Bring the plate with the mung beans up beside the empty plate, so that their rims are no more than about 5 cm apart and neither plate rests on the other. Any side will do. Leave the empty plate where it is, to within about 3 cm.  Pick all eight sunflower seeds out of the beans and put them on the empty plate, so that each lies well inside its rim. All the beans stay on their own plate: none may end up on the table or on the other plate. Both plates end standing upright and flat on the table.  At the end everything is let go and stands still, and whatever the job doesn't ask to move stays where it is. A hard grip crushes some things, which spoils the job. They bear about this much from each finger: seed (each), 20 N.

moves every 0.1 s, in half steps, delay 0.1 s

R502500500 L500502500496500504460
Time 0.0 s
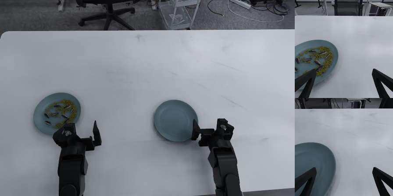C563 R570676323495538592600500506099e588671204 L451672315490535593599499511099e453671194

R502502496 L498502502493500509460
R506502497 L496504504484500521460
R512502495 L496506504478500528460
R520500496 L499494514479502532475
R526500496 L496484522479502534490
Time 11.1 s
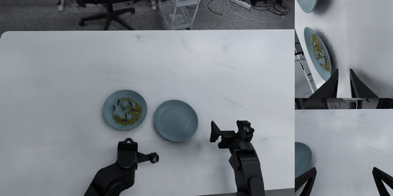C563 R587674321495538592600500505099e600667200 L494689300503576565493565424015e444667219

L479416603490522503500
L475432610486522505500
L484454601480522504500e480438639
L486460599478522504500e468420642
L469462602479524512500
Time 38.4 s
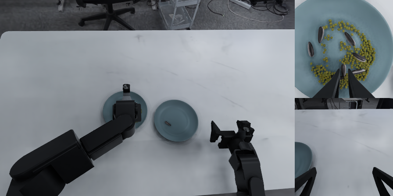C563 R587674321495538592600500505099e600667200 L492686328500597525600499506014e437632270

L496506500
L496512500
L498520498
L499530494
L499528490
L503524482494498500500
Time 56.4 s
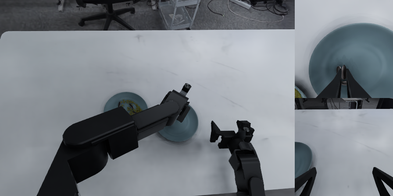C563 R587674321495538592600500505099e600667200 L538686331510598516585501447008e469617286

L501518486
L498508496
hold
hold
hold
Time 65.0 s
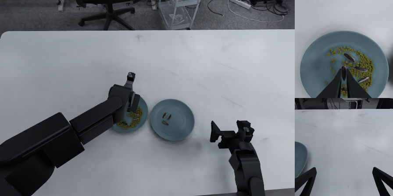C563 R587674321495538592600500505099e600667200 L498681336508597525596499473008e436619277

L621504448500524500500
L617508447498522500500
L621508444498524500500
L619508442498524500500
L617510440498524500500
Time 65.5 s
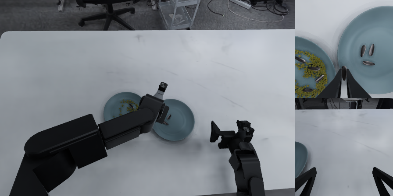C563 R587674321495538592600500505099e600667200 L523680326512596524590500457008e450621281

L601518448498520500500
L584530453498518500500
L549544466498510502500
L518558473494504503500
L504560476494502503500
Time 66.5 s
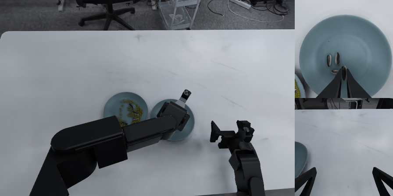C563 R587674321495538592600500505099e600667200 L537682325514595527585502448008e462622283

L516550451488502499500
L516550451488502499500
L513538461492502499500
L507516485
L502504498
hold
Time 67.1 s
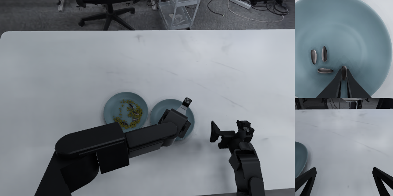C563 R587674321495538592600500505099e600667200 L539688319515596522585499447008e463625281

hold
hold
L500502496
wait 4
L500498498500500500515
L500496500500500500515
L498488502500494500509
L494480505500488500500
L483464513500474500492
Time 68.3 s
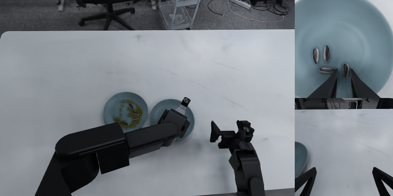C563 R587674321495538592600500505099e600667200 L537688319512597522587500451022e463626281

L472450522502460498493
L457452535504454496500
L444458544504452496500
L427468552504448496500
L415474557504446498500
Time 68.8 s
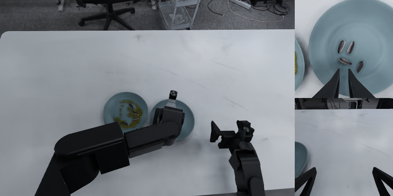C563 R587674321495538592600500505099e600667200 L528682322503597525599499488014e462626281

L403482558502444500500
L401486558502442502500
L403484558502442500500
L405484556502442500500
L403484556502442500500
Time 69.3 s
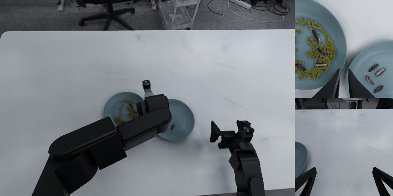C563 R587674321495538592600500505099e600667200 L509681331492597523594500534014e459626281

L405484554504442500500
L422490548504450500500
L439498539502458500500
L470512526500474498500
L501524514498490496500
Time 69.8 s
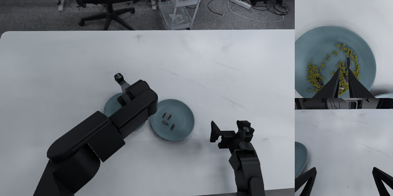C563 R587674321495538592600500505099e600667200 L492681341482596520575500566014e459627280

L510530503
L504528500
L496512504
L496500504
L498498502
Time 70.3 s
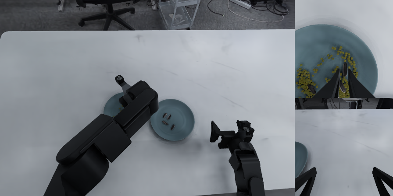C563 R587674321495538592600500505099e600667200 L494686341483597519575500566014e462630279

L498498504
L498498504
L498496502
hold
L498498502
L500498502
L498498502
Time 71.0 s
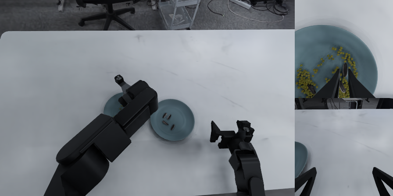C563 R587674321495538592600500505099e600667200 L494686341483597519574500567014e462630279

hold
L500506502
L500512502
L500522496
L503528490
L503522490
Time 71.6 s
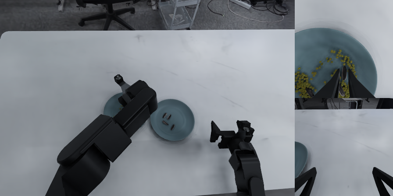C563 R587674321495538592600500505099e600667200 L493688342483597520574499567014e463631278

L502510494
L502506496
L502506496
L502506496
L502506496
L502506496
L502506496
L500504496
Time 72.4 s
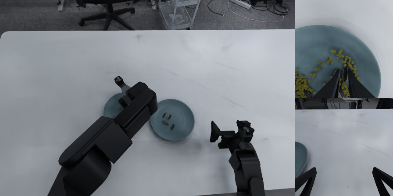C563 R587674321495538592600500505099e600667200 L493689342483597520574499567014e463632278

L500504496
L500504498
L500504498
L500504498
L500502498
L500502498
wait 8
L500502498500500500494
L500502498500500500494
hold
hold
hold
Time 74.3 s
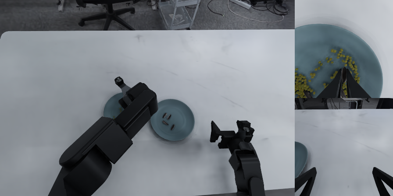C563 R587674321495538592600500505099e600667200 L494689341483597519574500567008e463632278

hold
L500486502
L500470500
L498458506
L493444517506504502500
L484446527510502505500
L479450534512500505500
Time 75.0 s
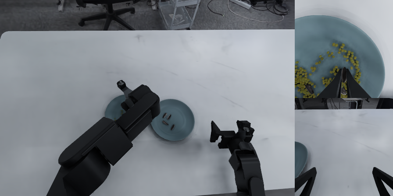C563 R587674321495538592600500505099e600667200 L497690336485598514575502567008e463631278

L483448541512500503500
L481450541512500503500
L481448541512500503500
L481448541512500503500
L483450541512500503500
L493460532510500503500
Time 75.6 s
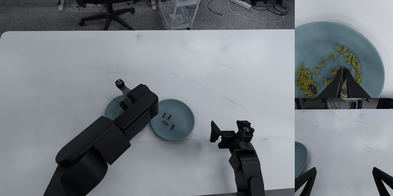C563 R587674321495538592600500505099e600667200 L494686339483597517574501567008e461630279

L503480514
L506494502
L504496502
L504496502
L504496502
L502496502
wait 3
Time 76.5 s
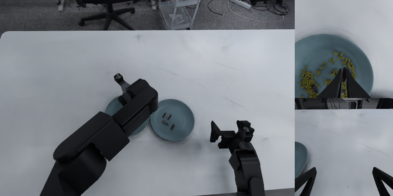C563 R587674321495538592600500505099e600667200 L494684341483597518574500567008e461627280

hold
L508498499500506500500
L516494495500512500500
L537490491500528500500
L549488488500542500500
L556492483500548500500
L556496481502550500500
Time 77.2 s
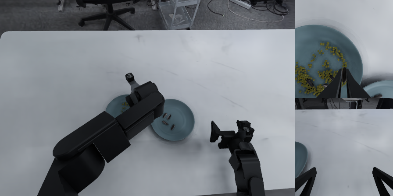C563 R587674321495538592600500505099e600667200 L505681339489597523590500545008e461626281

L560500477500552500500
L564502477500552500500
L560502479500550500500
L560500479498550500500
L564500479498550500500
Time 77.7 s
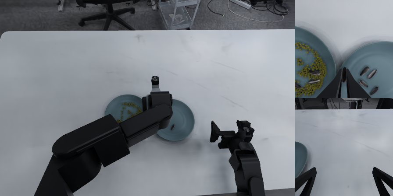C563 R587674321495538592600500505099e600667200 L521681333501597526600499498008e461624282

L566498479500550500500
L564500479500550500500
L568500478500552500500
L562506481500544498500
L551514484500534500500
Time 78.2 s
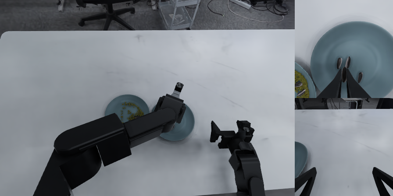C563 R587674321495538592600500505099e600667200 L536681329513596523589499455008e463622283

L527528492498516500500
L508536499
L498536498
L499540490494498501500
L505536482494500501500
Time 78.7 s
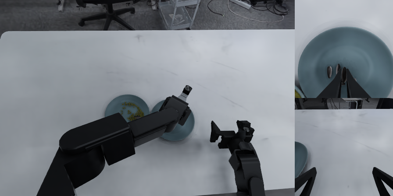C563 R587674321495538592600500505099e600667200 L539684330514596524586501448008e466622284

L508530479494500500500
L510526477492500499500
L508526477492500499500
L508526477494500498500
L508526477494500498500
L508522479494500500500
L506522478494500500500
L506522480494500500500
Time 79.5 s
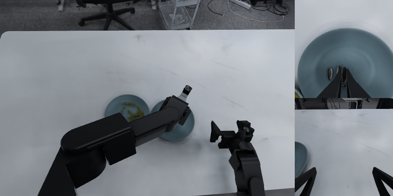C563 R587674321495538592600500505099e600667200 L540685330514596524585501448008e467622284

L499520486
L499510494
hold
hold
hold
L500500500500500498515
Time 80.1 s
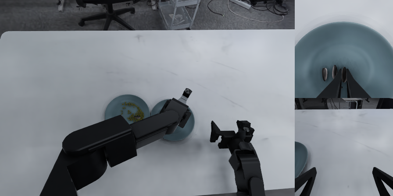C563 R587674321495538592600500505099e600667200 L540687329514596522586500448008e467623283

L500498500500500498515
L498486498498506500510
L496476500500512500500
L485448507504526500500
L475422512506540500500
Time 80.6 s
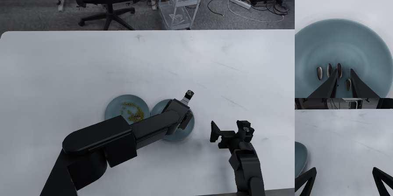C563 R587674321495538592600500505099e600667200 L542687324517597516579496439022e464622283

L436422525510546501492
L410420541516546501492
L391436537514546501500
L388454525512548503500
L388458523514548503500
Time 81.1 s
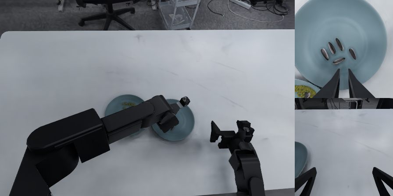C563 R587674321495538592600500505099e600667200 L526682319525597505544493410014e446615283

L390454525514548501500
L387452527514546503500e423438490
L383456530514544505500e431440488
L393460529512544501500
L394460539516542501500
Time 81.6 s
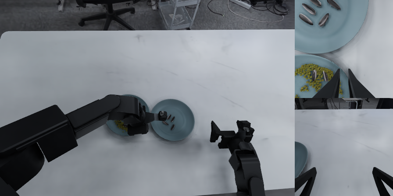C563 R587674321495538592600500505099e600667200 L504682312529596493496494400014e431609279

L412474545514534503500
L428492540512528505500
L460498543510514505500
L486496543510500503500
L499496540510498503500
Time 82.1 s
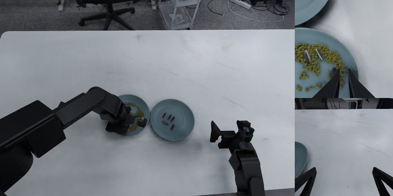C563 R587674321495538592600500505099e600667200 L491686314526596491475497403014e428606278

L508496529
L502490524
L496486520
L495486516
L495486516
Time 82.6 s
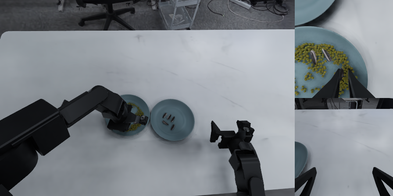C563 R587674321495538592600500505099e600667200 L493687316526596492475498403014e430606279

L495486516
L495486516
L495486516
L495488512
L495488512
L497488512
L497488512
L497490512
L497490512
L497492508
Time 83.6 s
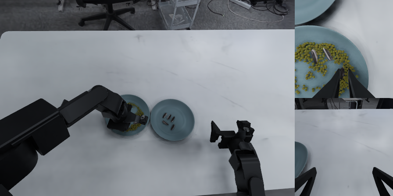C563 R587674321495538592600500505099e600667200 L492687317526596493475499403014e430606279

L498496504
hold
hold
L500506500
L500514500
L498520498
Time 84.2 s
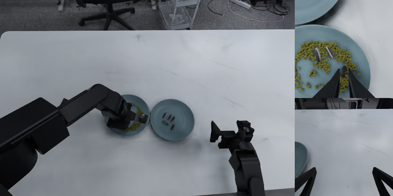C563 R587674321495538592600500505099e600667200 L492687318526596494475501403014e430606280

L503524492
L505522488
L509520485
L509520483
L510518481
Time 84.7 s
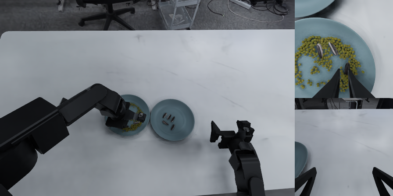C563 R587674321495538592600500505099e600667200 L491687320525597495476502403014e430606280

L509518483
L510518481494502498500
L509518483
L505516486
L501514486
L501514486
L501514486
L501514488
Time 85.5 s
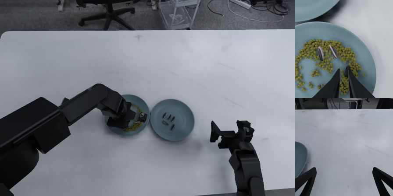C563 R587674321495538592600500505099e600667200 L492688319526596495476501403014e430606280

L499510492
L500504498
hold
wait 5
L500502500
L500504500
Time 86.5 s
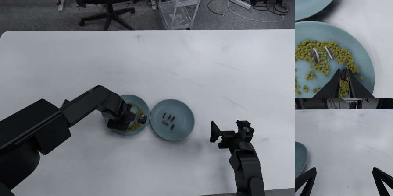C563 R587674321495538592600500505099e600667200 L492689318526596494475500403014e430607280

L500504500500500500494
L500504498500500502495
hold
L502502496
hold
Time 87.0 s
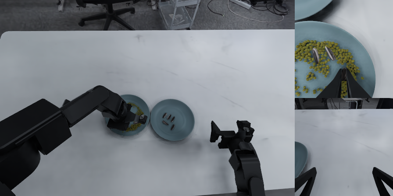C563 R587674321495538592600500505099e600667200 L492689319526596494475500403008e431607280

hold
L502486496
L500472496
L498458504
L495446510
L488454519506500499500
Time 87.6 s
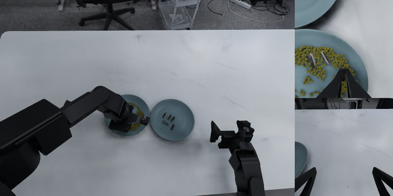C563 R587674321495538592600500505099e600667200 L495687315526596490475496403008e431607280

L482462527508498501500
L479466532510498503500
L483464531510498501500
L485464531510498501500
L483464531508498501500
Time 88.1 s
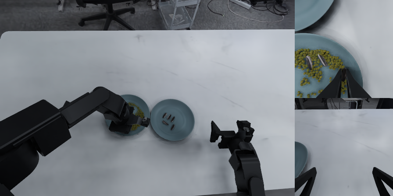C563 R587674321495538592600500505099e600667200 L494687314526596489474496403008e430606280

L485466533508498501500
L492470529508498501500
L497482518
L498494506
L500496504
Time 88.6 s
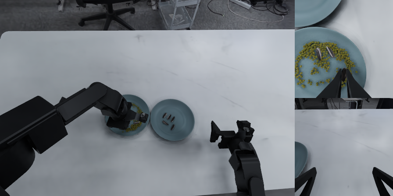C563 R587674321495538592600500505099e600667200 L492683317526596492475499403008e429604280

L500496502
hold
L506484502
L512472503
L544462506502496498500
L572462508502492498500
L598480504500496500500
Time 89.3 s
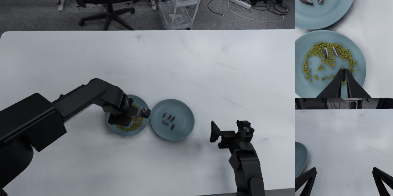C563 R587674321495538592600500505099e600667200 L496677320526596495483500401008e432602281

L626492500500498498500
L631502499500498500500
L616508502498496500500
L608512503498492500500e589530517
L612512501496492502500e595532514
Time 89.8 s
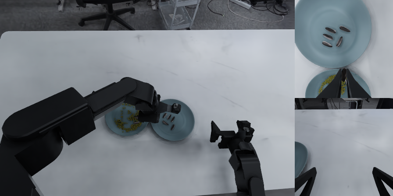C563 R587674321495538592600500505099e600667200 L522674323525597499488502401008e449603287

L621518494494492496500
L623532488492490495500
L592562482492492497500
L566586477490492499500
L531598466486492501500
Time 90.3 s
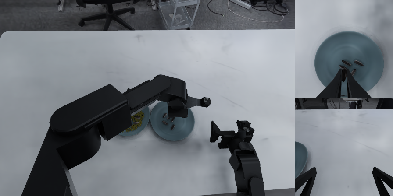C563 R587674321495538592600500505099e600667200 L545673329527596504494506400008e467604290

L511598461486496501500
L508586456488500501500
L510574457488500501500
L516562451488502501500
L518556449488504501500
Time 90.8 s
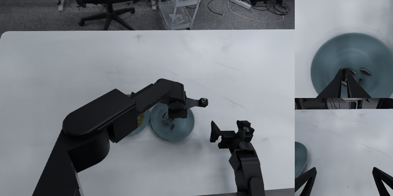C563 R587674321495538592600500505099e600667200 L544681330527596504498505400008e472607289

L516552449490504501500
L516552451490502501500
L516550449488502499500
L516552451488502499500
L515540459490502499500
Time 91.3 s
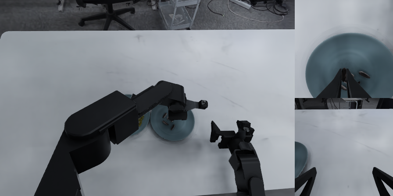C563 R587674321495538592600500505099e600667200 L545686327527596501497501400008e472609289

L512518479
L502502496
hold
hold
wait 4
L500500498500500500515
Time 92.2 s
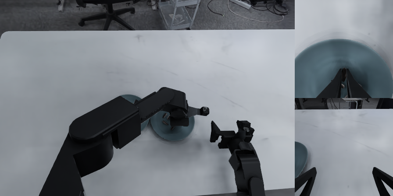C563 R587674321495538592600500505099e600667200 L547687324527596499496500400008e474611288

L502498498500500500515
L500482500500502500509
L498466500
L480440504502504498493
L456416516504504498493
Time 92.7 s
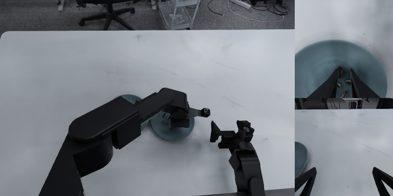C563 R587674321495538592600500505099e600667200 L547685320526596495494496400020e470611288

L415428533506504499495
L392442547510504499500
L379446556514502499500
L377444556514502499500e402464492
L381444552514504501500e411464489
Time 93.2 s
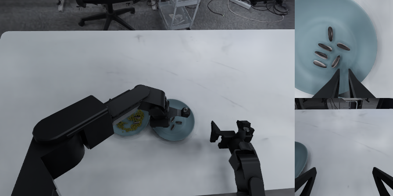C563 R587674321495538592600500505099e600667200 L522683320526596492490494401015e452611286

L389448551512502499500
L406474542510502501500
L420488546512502501500
L460494543510500499500
L485498541508496501500
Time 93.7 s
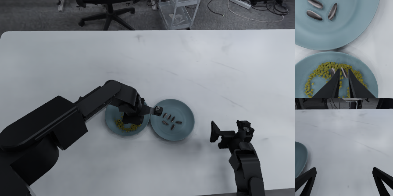C563 R587674321495538592600500505099e600667200 L503685323527596493486497401015e439609283

L497498536506496500500
L506496529
L512492521
L509488515
L503486514
